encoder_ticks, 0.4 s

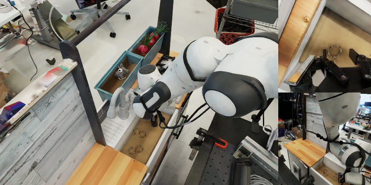R joints -11 77 -9 -77 9 147 -54, 587 -215 -69, -13 -4 -99, -55 84 4, 59. Camera 342 324 834, 34 -55 -76, -85 -53 0
1924,2929,1944,1174,2152,3726,1428,59

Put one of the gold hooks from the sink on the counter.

1920,2966,1944,1219,2153,3719,1429,59
